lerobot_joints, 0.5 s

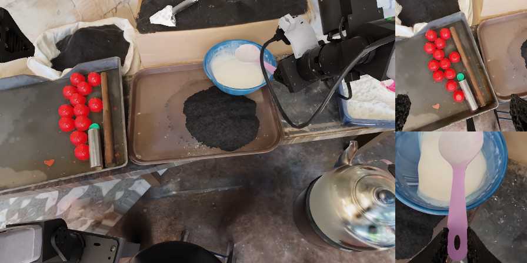R joints 23 105 80 -31 -12 -14, 423 -100 128, 43 39 -81, 64 -76 -2, 19. L joints 13 77 99 -83 6 11, 276 361 316, 49 2 -87, 1 -100 -2, 94. Camera 54 2 551, 43 14 -89, 15 -99 -8
{"right_j1.pos": 22.6, "right_j2.pos": 104.8, "right_j3.pos": 80.4, "right_j4.pos": -31.1, "right_j5.pos": -11.6, "right_j6.pos": -14.2, "right_grip.pos": 20, "left_j1.pos": 13.3, "left_j2.pos": 76.6, "left_j3.pos": 99.5, "left_j4.pos": -83.4, "left_j5.pos": 5.7, "left_j6.pos": 11.5, "left_grip.pos": 100}

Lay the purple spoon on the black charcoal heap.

{"right_j1.pos": 21.7, "right_j2.pos": 102.6, "right_j3.pos": 80.1, "right_j4.pos": -29.8, "right_j5.pos": -13.0, "right_j6.pos": -15.6, "right_grip.pos": 0, "left_j1.pos": 13.3, "left_j2.pos": 76.6, "left_j3.pos": 99.5, "left_j4.pos": -83.4, "left_j5.pos": 5.7, "left_j6.pos": 11.5, "left_grip.pos": 100}
